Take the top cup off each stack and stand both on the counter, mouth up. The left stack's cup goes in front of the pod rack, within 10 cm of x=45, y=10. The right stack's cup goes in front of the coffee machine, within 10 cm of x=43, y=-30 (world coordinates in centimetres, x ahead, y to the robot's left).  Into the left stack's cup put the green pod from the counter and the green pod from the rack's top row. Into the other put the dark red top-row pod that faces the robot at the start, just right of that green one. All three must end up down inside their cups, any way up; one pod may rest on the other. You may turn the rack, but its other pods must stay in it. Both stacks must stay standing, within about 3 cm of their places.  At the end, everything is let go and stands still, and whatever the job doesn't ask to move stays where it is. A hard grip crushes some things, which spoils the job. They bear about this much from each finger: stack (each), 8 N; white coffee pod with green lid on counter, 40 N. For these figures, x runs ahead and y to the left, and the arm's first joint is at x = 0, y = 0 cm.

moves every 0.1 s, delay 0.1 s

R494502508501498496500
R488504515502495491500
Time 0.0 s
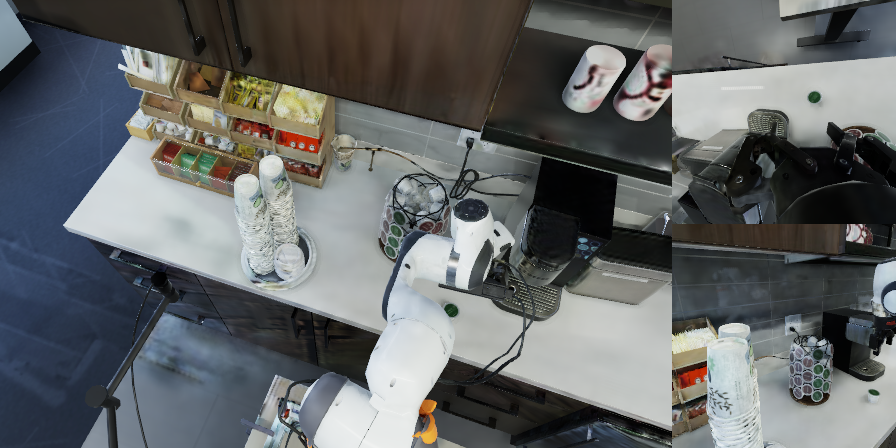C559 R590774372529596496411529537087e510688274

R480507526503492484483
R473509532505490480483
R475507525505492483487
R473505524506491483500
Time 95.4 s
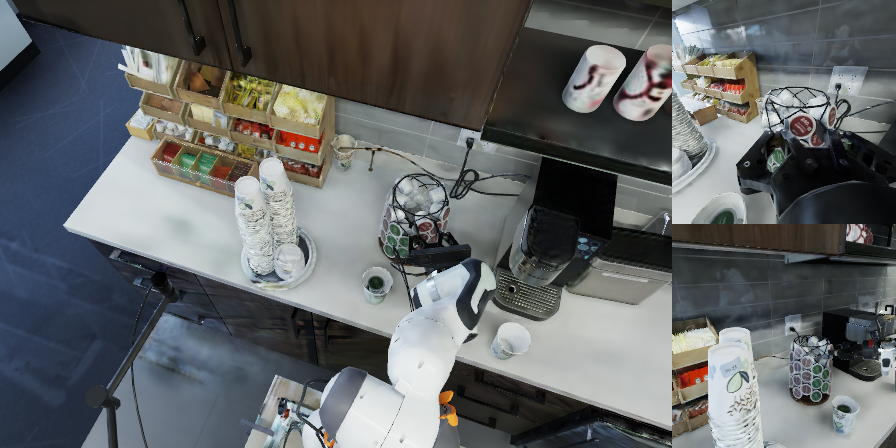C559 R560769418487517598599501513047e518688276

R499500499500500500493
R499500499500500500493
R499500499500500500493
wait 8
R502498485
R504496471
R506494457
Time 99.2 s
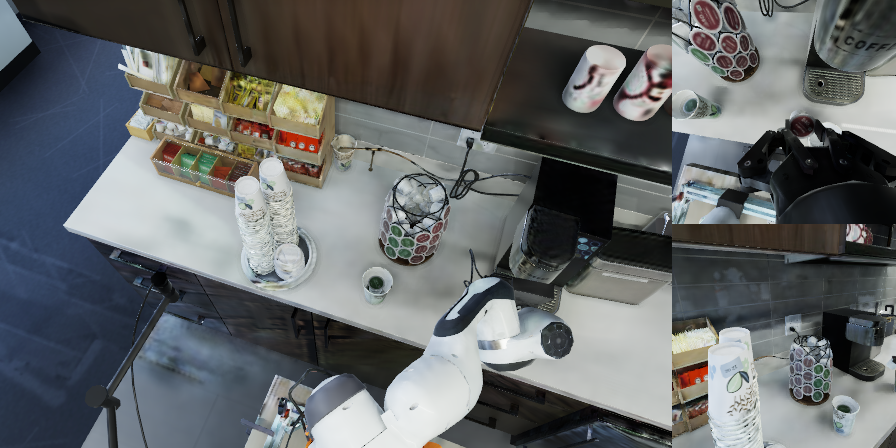C559 R606787358503590544597507478046e510688271

R535503479479508503490
R535504478476508503490
R533506480473509503490
R530507485472509503490
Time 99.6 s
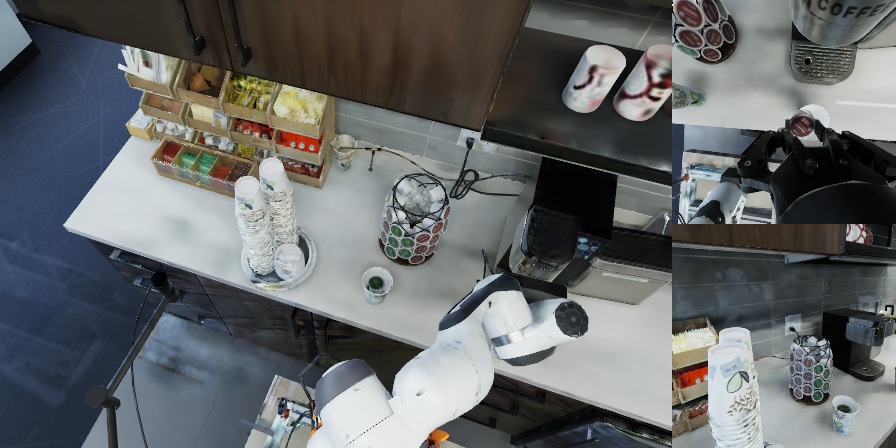C559 R613789350503597523596504472046e514688277

R524514494480507502490
R519519500487505501490
R516521502493504501490
R514518501496503500490
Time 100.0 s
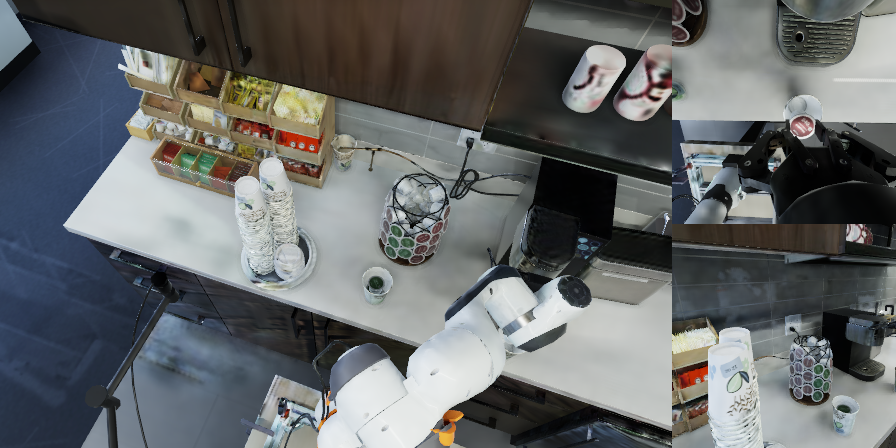C559 R616795348500600507594502467046e519688282

R514513502498503499490
R514510503498502498490
R513509504499502497490
R513509504499502497490
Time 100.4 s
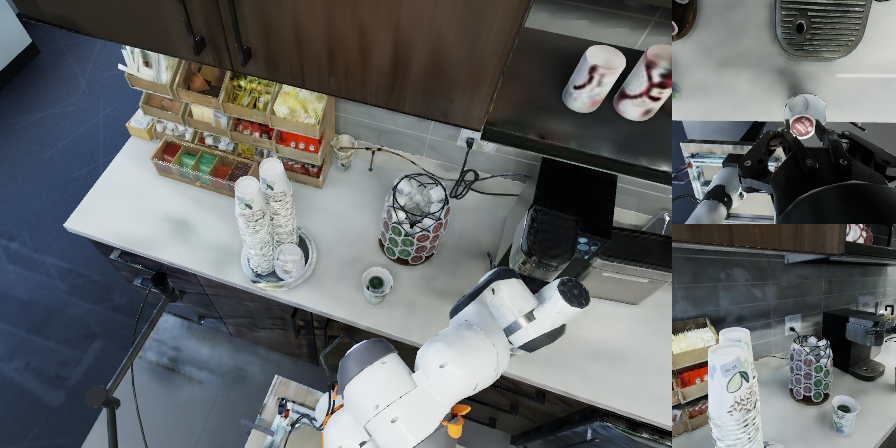C559 R616799347499600506594503467046e522688284

R512510504499502497490
R510510503499502498490
R510508503499502498490
R509505503499502497490
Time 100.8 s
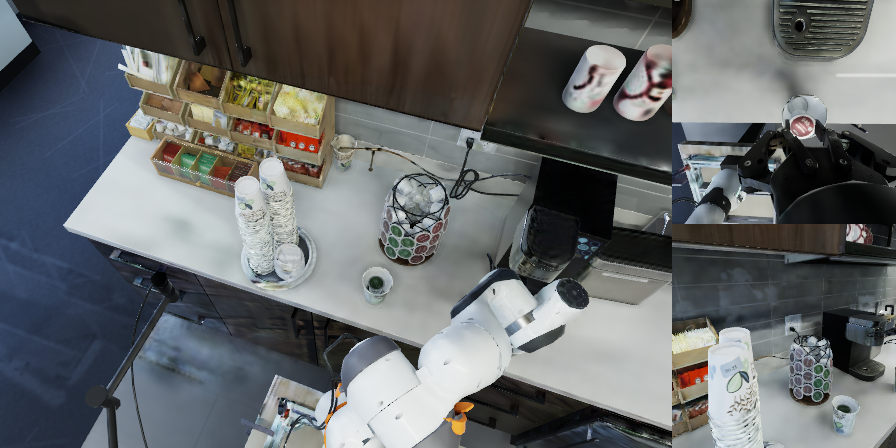C559 R617801347499600505594503467046e523688285

R509503503499502497490
R509502503500502497490
R509501503499502497490
R509501503499502497490
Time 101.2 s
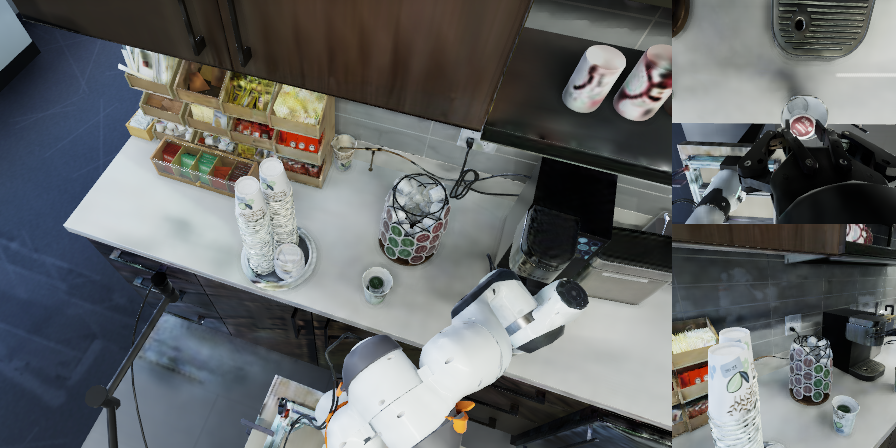C559 R617801348500600506594502466046e524689286

R507501502
R505501502
R504500502
R503499501
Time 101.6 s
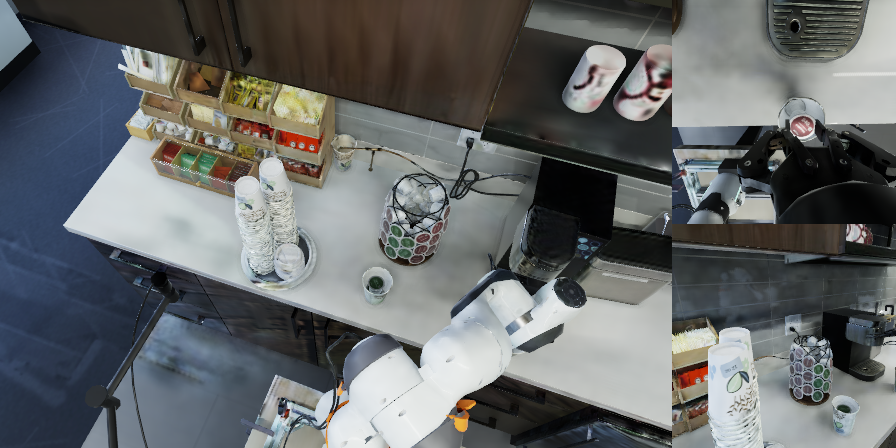C559 R619802348502600505594500465046e524689286

R502499501
R502498501
R502499501
hold
hold
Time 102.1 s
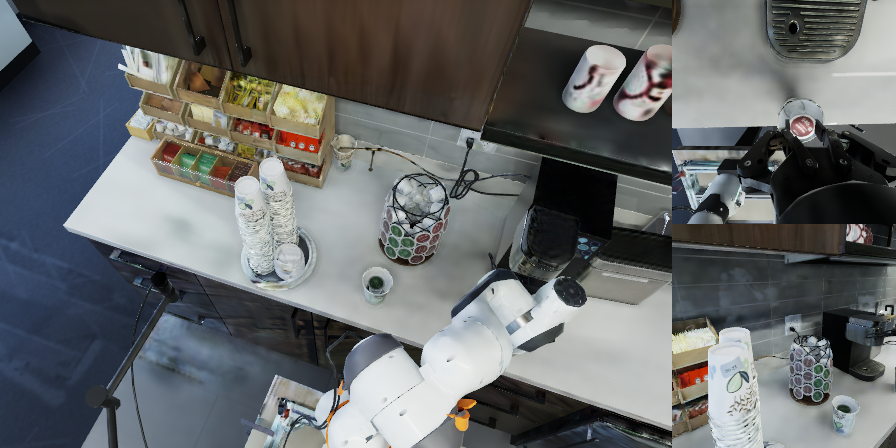C559 R619802348502600505594499465046e524689286

hold
hold
hold
hold
R499499499500500501514
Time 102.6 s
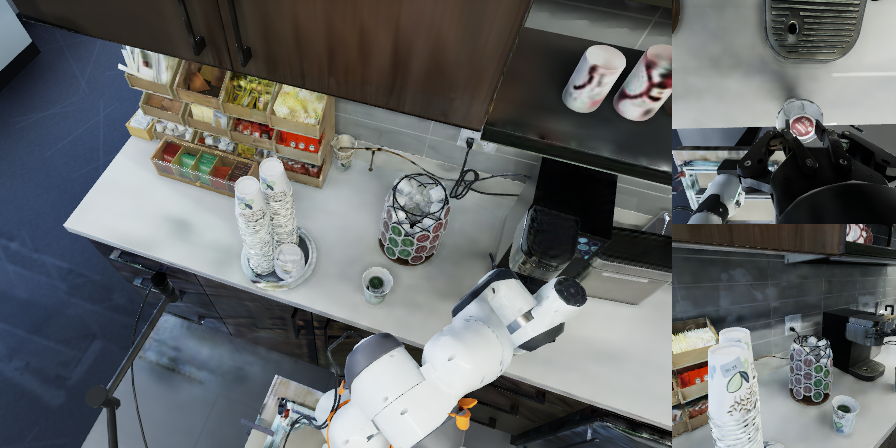C559 R619802348502600505594500465046e525689286

R499499499500500501512
R499499499500500501512
R498499499
hold
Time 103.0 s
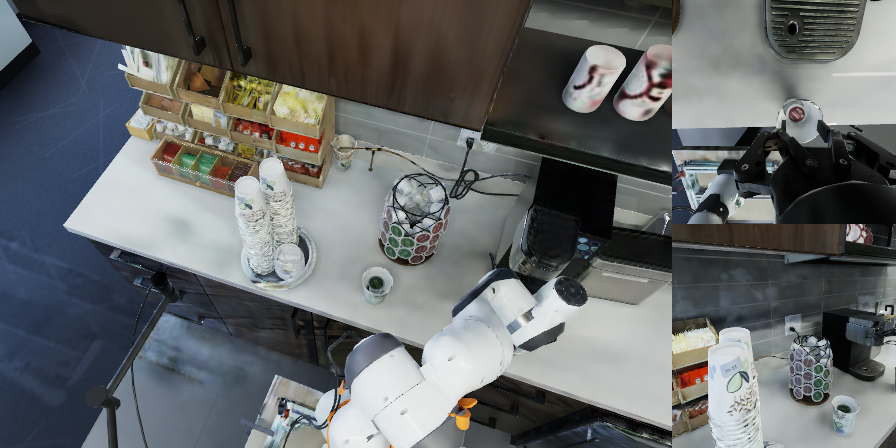C559 R619802348502600504594500465059e525689286

hold
hold
hold
hold
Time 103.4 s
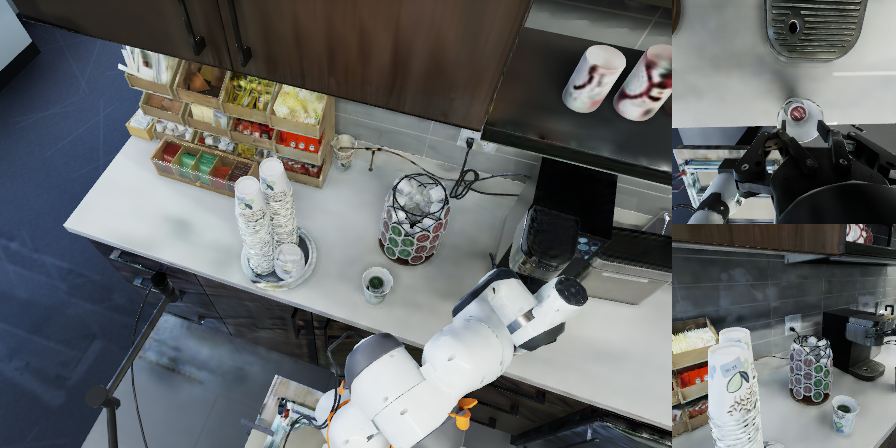C559 R619802348501600504594500465059e524689286

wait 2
R500489500
R500478500
R500456500501500500529
R499438500501500499529
R499448499501500499525
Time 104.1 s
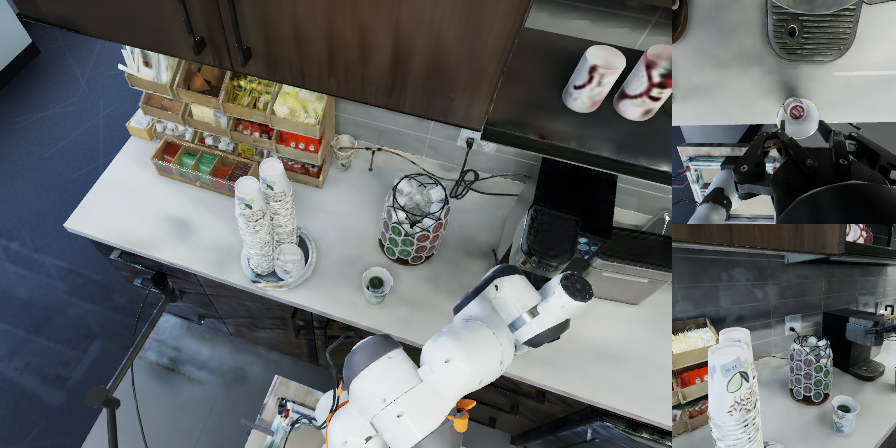C559 R620793349501600504594501465072e523688285

R498466498501500499515
R498487497500500499505
R498500498
R499503498
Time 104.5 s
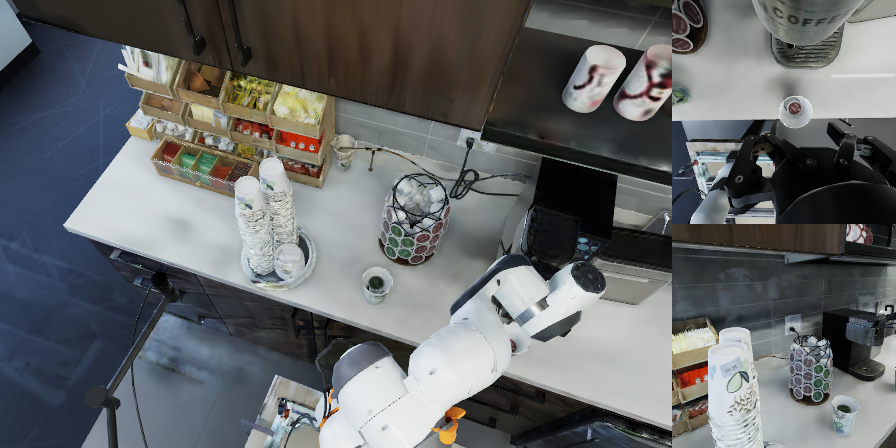C559 R619784349502600506594500465087e519688282

R499504498
R500503498
R500503498
R500502499
hold
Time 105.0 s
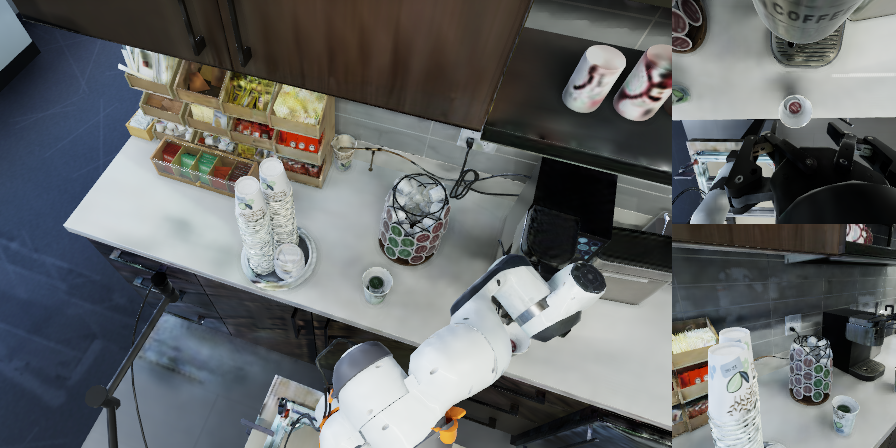C559 R619785348501600505594500465087e519688282

hold
hold
hold
hold
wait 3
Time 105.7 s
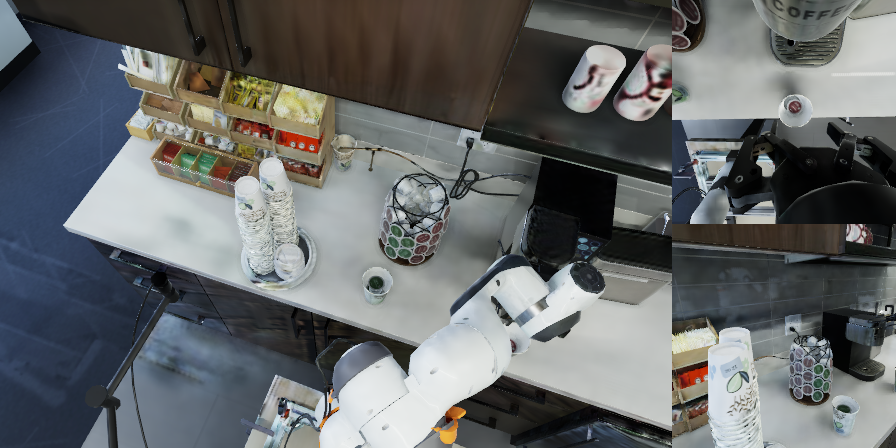C559 R619785348501600504594500465087e520688282

hold
hold
hold
hold
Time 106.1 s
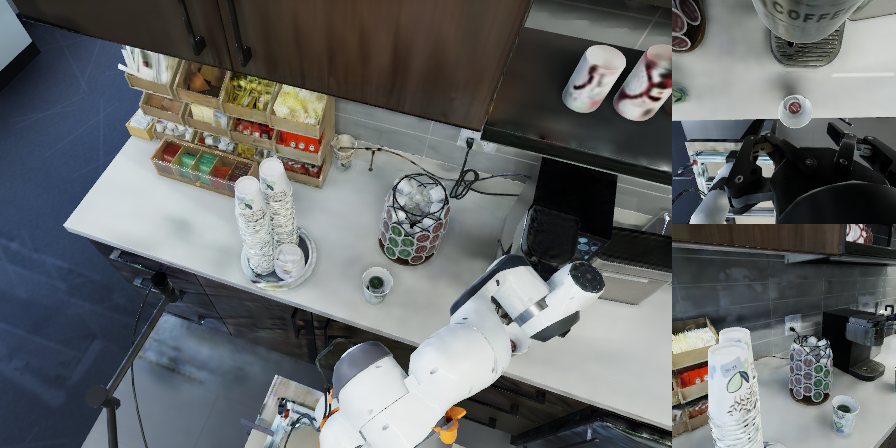C559 R619785348502600505594500465087e520688282

hold
hold
hold
hold
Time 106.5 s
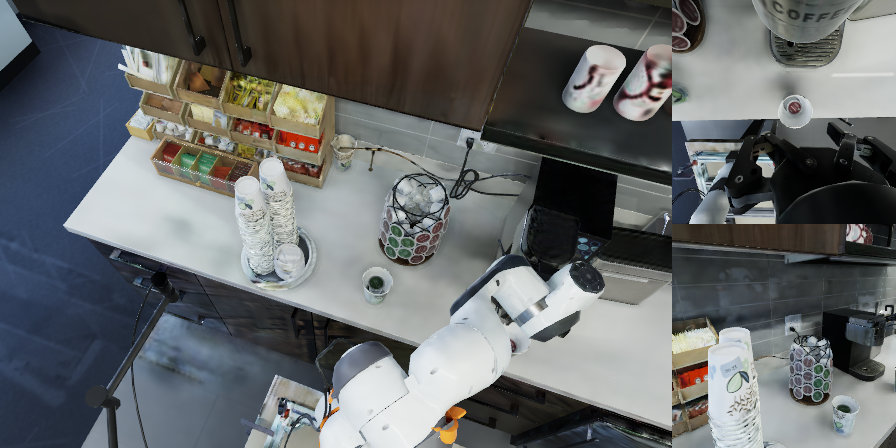C559 R619785348502600505594500465087e520688282

done
